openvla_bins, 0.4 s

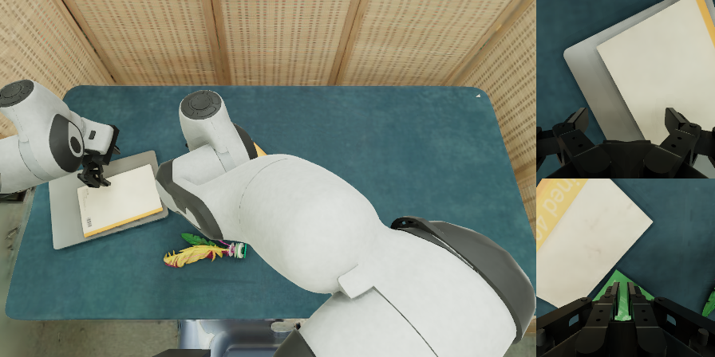R -133 -3 830, -6 37 93, -10 92 -38, 10. L -423 -30 848, 5 36 93, -11 93 -36, 85. Camera 851, 1 -37 -93

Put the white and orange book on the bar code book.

153 132 126 128 137 149 30 160 108 136 127 135 150 255
